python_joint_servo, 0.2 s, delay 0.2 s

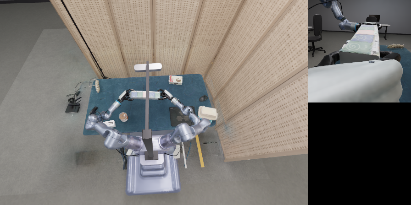R joints 20 -101 61 -73 14 -23 -67, 447 -88 234, -14 99 3, 99 14 2, 67, tips 1 87 128, -9 141 145, -18 87 88, -34 86 78, -51 86 70. L joints -37 -83 -16 -61 106 61 -99, 449 145 259, -14 -98 17, 99 -14 -3, 90, tips -8 78 133, 1 154 141, 15 85 91, 30 85 78, 46 87 67. Camera -184 -21 1300, 46 -2 -89, -5 -100 0
right.servo_j([0.348, -1.770, 1.057, -1.279, 0.251, -0.405, -1.177])
right.gripper.move(0.067)
right.move_thumb(0.001, 0.087, 0.128)
right.move_index(-0.009, 0.141, 0.145)
right.move_middle(-0.018, 0.087, 0.088)
right.move_ring(-0.034, 0.086, 0.078)
right.move_little(-0.051, 0.086, 0.070)
left.servo_j([-0.640, -1.451, -0.278, -1.072, 1.857, 1.072, -1.730])
left.gripper.move(0.090)
left.move_thumb(-0.008, 0.078, 0.133)
left.move_index(0.001, 0.154, 0.141)
left.move_middle(0.015, 0.085, 0.091)
left.move_ring(0.030, 0.085, 0.078)
left.move_little(0.046, 0.087, 0.067)

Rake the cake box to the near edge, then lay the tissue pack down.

right.servo_j([0.337, -1.681, 1.116, -1.407, 0.248, -0.242, -1.198])
right.gripper.move(0.021)
left.servo_j([-0.620, -1.317, -0.252, -1.073, 1.886, 1.122, -1.860])
left.gripper.move(0.099)
left.move_thumb(-0.008, 0.077, 0.134)
left.move_index(0.001, 0.155, 0.141)
